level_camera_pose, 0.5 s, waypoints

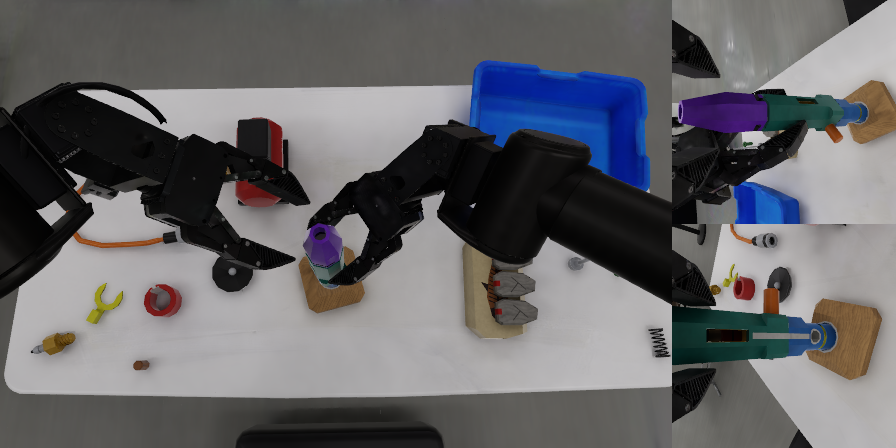R -21 635 125, -58 72 -37, 53 -1 -85, 57. L -53 506 135, 70 69 -16, 23 -1 97, 63. Camera 849, -1 96 27, 100 1 0
R495659281442572463553499415057 L487627284570569484523499597063

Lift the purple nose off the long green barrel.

R495659282442572463553499415035 L496636282570569484523499597064
